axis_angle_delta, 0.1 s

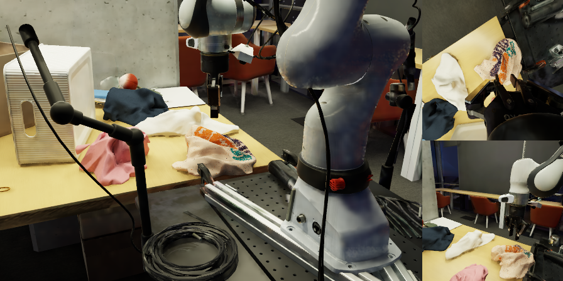R 454 63 152, -1 0 -100, -91 41 1, 37. Camera -582 444 515, 87 -31 -38, -34 -94 0

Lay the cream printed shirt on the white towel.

position: 0.5 -0.4 0.0; rotation: -0.59 -0.22 0.78 0.6; gripper: 3.8
